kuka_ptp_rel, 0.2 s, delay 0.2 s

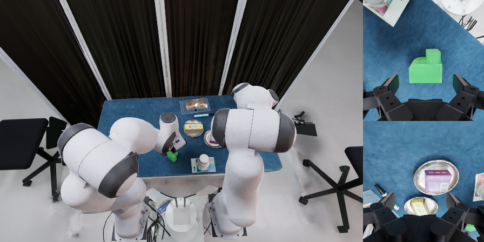R joints 82 10 -102 -145 50 128 3, 430 -322 143, 12 44 -89, -97 26 0, 82. L joints 9 -9 -49 -161 -15 154 71, 300 28 90, 0 0 -100, -63 78 0, 85. Camera -180 -20 1102, 56 -1 -83, -4 -100 -1

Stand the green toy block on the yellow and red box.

R: GRIP(82.3)
L: PTP_REL {A1 0.77, A2 4.81, A3 2.25, A4 0.14, A5 12.04, A6 2.83, A7 -8.58}
